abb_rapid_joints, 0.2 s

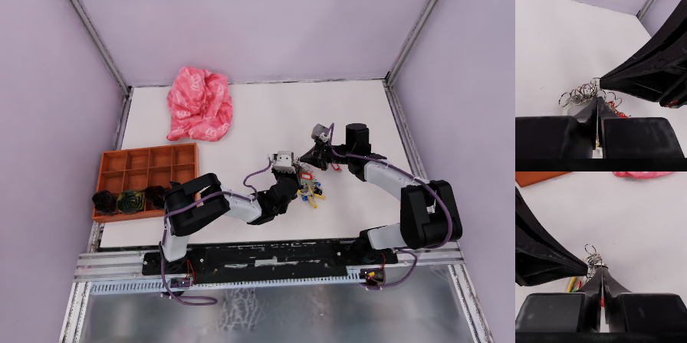R joints 9 80 37 6 -55 -32, 301 -125 118, 32 88 -34, 94 -34 1, 3. L joints -69 111 50 50 -46 -29, 276 -103 108, 92 -38 -14, -31 -88 36, 2. Camera -177 47 947, 47 -2 -89, -5 -100 0
T_ROB_R: MoveAbsJ [9.3,79.8,37.0,6.1,-54.6,-31.6], vmax, fine, tool0;
T_ROB_R: g_MoveTo 3.2;
T_ROB_L: MoveAbsJ [-68.6,110.6,49.7,49.5,-45.7,-29.4], vmax, fine, tool0;
T_ROB_L: g_MoveTo 1.9;

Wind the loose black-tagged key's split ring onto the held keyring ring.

T_ROB_R: MoveAbsJ [9.7,79.9,36.8,6.0,-54.6,-31.0], vmax, fine, tool0;
T_ROB_R: g_MoveTo 0.0;
T_ROB_L: MoveAbsJ [-68.5,110.6,49.7,49.4,-45.6,-29.5], vmax, fine, tool0;
T_ROB_L: g_MoveTo 0.0;
